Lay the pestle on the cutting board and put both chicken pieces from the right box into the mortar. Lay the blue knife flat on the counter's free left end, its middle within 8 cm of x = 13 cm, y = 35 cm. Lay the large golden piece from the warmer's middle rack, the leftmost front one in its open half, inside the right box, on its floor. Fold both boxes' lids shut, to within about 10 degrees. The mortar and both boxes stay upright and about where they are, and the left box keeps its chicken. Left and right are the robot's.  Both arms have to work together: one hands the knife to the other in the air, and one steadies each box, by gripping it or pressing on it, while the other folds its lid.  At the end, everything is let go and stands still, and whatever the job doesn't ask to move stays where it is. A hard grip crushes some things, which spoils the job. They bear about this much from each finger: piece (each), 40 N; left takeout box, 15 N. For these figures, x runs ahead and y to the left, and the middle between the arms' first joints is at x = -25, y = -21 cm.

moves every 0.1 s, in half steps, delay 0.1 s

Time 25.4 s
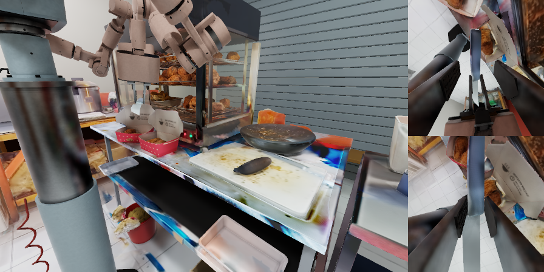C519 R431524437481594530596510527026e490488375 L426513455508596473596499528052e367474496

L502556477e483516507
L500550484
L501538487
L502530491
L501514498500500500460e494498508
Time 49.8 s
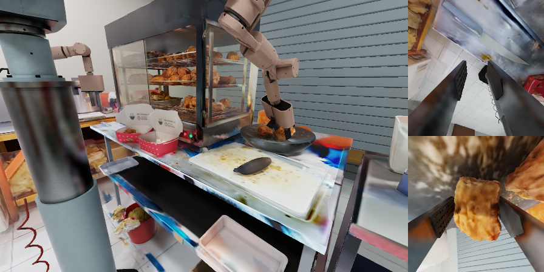C519 R593563443544582537467477591069e517469360 L320544540501600500599499488032e257475511

R498500501500500500508
hold
hold
hold
hold
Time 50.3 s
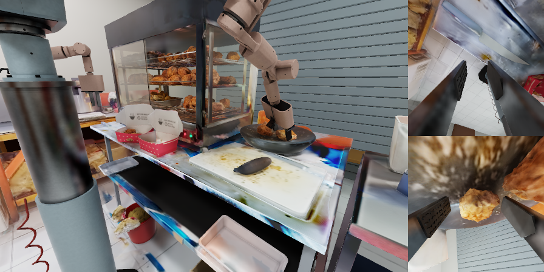C519 R592563444544582537467476591082e517469359 L320544540501600500599499488032e257475511

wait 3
R495488497
R490476493
R476460474
R465444458499498496500
R451462431498494486500
R438484414500494477500
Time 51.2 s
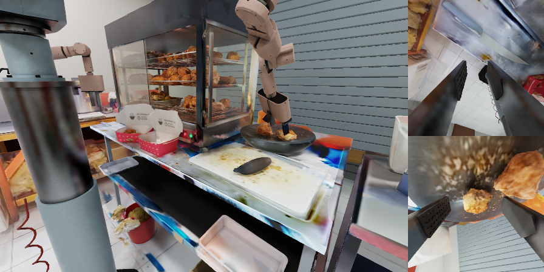C519 R585554439545581539467475591082e524467344 L320544540501600500599499488032e257475511

R424504399499492473500
R414512395499490473500
R405518400499488473500
R399520406499490473500
R394520420499490473500
